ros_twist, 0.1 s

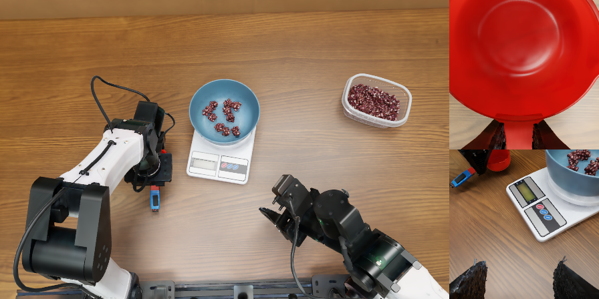R 179 -64 145, 51 63 -59, 78 -63 0, 44. L 264 200 35, -8 1 -100, 0 -100 -1, 19. Camera 26 31 913, 33 0 -94, -3 -100 -1

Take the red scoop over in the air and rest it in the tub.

right_twist: {linear: {x: -0.003, y: 0.003, z: -0.006}, angular: {x: 0.00, y: 0.00, z: 0.00}}
right_gripper: {position: 0.045}
left_twist: {linear: {x: -0.006, y: -0.019, z: 0.102}, angular: {x: -0.02, y: -0.03, z: 0.00}}
left_gripper: {position: 0.006}
